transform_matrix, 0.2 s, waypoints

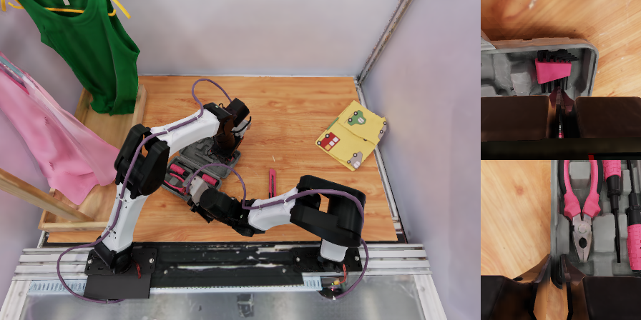R 167 93 27, 44 73 -53, 86 -52 1, 13. L 327 4 22, 9 -14 -99, -53 -84 7, 0. Camera -101 -30 844, 47 -2 -88, -1 -100 2
right matrix: 0.267 0.855 0.444 0.167 0.454 -0.518 0.725 0.093 0.850 0.008 -0.527 0.027; gripper: 0.013
left matrix: 0.841 -0.533 0.087 0.327 -0.520 -0.843 -0.139 0.004 0.147 0.072 -0.986 0.022; gripper: 0.000

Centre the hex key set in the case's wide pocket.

right matrix: 0.274 0.860 0.430 0.164 0.481 -0.510 0.713 0.089 0.833 0.011 -0.553 0.020; gripper: 0.000
left matrix: 0.848 -0.520 0.100 0.339 -0.505 -0.851 -0.145 0.003 0.160 0.072 -0.984 0.022
